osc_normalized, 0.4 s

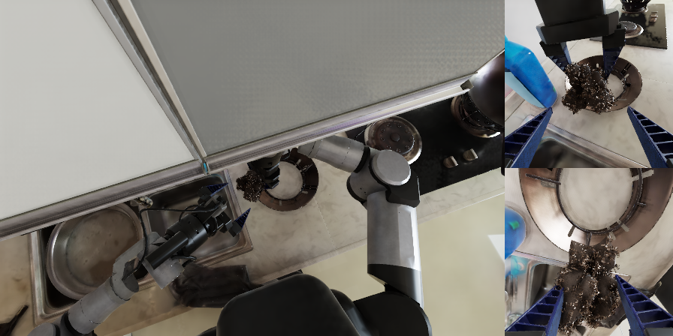R 395 -114 157, -11 5 -99, -93 -36 8, 65. L 356 -25 190, 38 -82 -42, -92 -39 -7, 103. Camera 200 -23 967, 28 -10 -95, -32 -95 0

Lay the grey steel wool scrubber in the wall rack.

[-0.001, -0.005, -0.006, -0.004, 0.001, 0.001, 0.22, 0.078, -0.166, -0.053, 0.000, 0.000, 0.000, -1.00]
